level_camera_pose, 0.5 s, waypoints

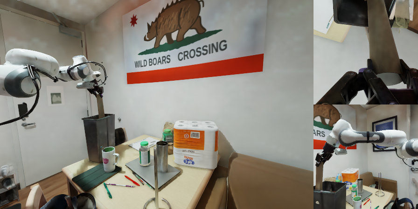R -498 40 1084, 9 82 56, -98 -1 18, 43. Camera 566, 0 11 99, 100 2 0
R375510521509582556402499518043

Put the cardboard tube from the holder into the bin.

R376513524509584554402498518004
